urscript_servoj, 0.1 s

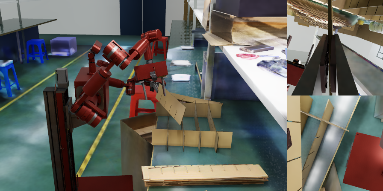R joints 49 84 -10 -62 119 115 130, 397 -263 285, 16 -25 -96, -97 -23 -11, 94. L joints 25 62 -39 -95 71 -44 21, 446 65 195, 16 -97 -16, 94 19 -27, 2. Torso joints 530. Base. Head 0 35. Camera 248 -1725 821, 6 94 -34, 100 -6 0
servoj([0.8606, 1.4587, -0.1782, -1.0866, 2.0756, 2.0140, 2.2773]) # right
rq_move(0) # right
servoj([0.4436, 1.0747, -0.6731, -1.6519, 1.2435, -0.7650, 0.3708]) # left
rq_move(250) # left
set_torso([0.530])
set_base([0.000, 0.000, 0.0000])
set_head([-0.0003, 0.6185])

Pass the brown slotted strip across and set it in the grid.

servoj([0.8068, 1.5367, -0.1860, -0.9518, 2.0871, 2.0457, 2.3012]) # right
servoj([0.3879, 1.1744, -0.6201, -1.6196, 1.3104, -0.7539, 0.4449]) # left
rq_move(254) # left
set_base([0.000, 0.000, -0.0007])
